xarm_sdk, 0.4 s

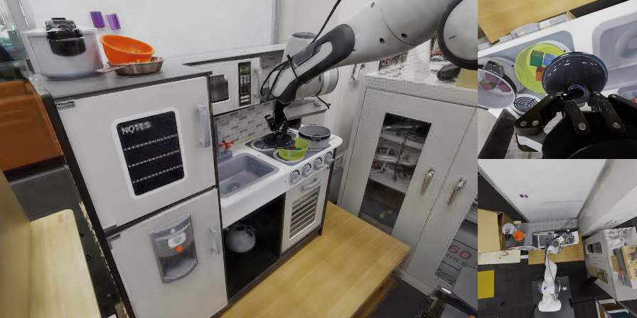R 772 -207 97, 31 -11 -94, 31 95 -1, 31. Camera 221 457 469, 67 -57 -48, -66 -75 -3
arm.set_servo_cartesian([771.7, -206.8, 97.5, -179.4, 19.2, 162.0])
arm.set_gripper_position(291)

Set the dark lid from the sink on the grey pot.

arm.set_servo_cartesian([764.2, -266.3, 103.5, -179.5, 18.8, 158.9])
arm.set_gripper_position(0)
